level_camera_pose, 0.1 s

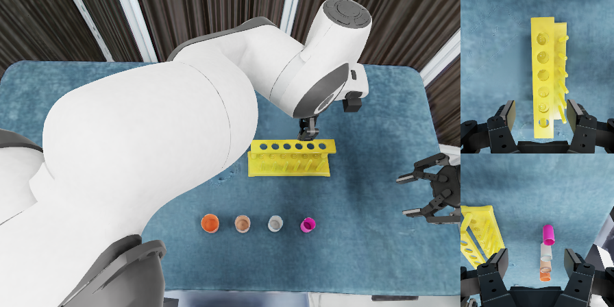R 366 642 171, -57 82 1, -2 0 -100, 60. L 159 647 349, 0 100 0, 0 0 -100, 56. Camera 849, -1 92 39, 100 2 0
R592660293443582501498500400060 L540662337500600500500500400056

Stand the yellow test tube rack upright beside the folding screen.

R592660293442582501498500400060 L538658336500600499499499400056
